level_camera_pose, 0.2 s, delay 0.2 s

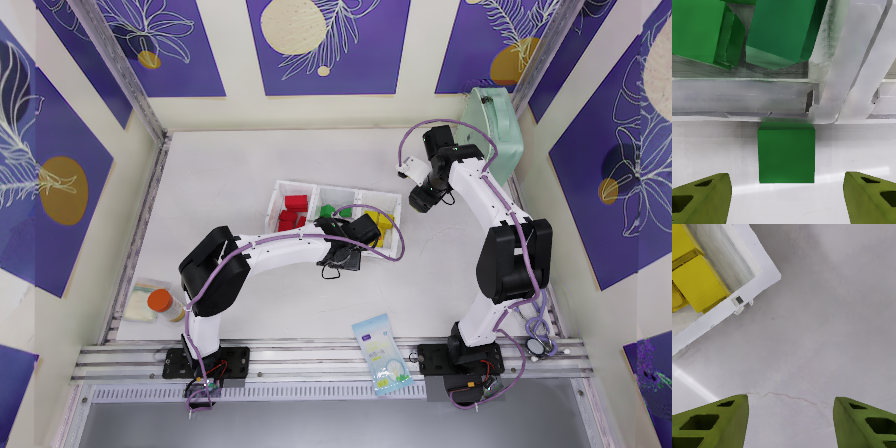R 226 809 550, -5 96 29, 67 -18 72, 40. L 2 891 414, 3 94 33, 99 1 -12, 54. Camera 946, -1 86 50, 100 1 0
R556702388495596529567482572040 L501723353503594533599501488054

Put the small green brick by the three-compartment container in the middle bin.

L501727355503594533599501487055
